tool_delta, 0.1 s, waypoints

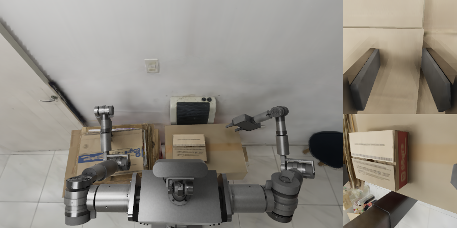R 379 1159 576, -57 82 9, 82 57 -2, 80. L -445 1269 563, 1 99 -13, -11 13 98, 33. Camera 1438, -1 86 51, 100 2 0

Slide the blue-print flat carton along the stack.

R500500500500500500500 L498482504501500500499
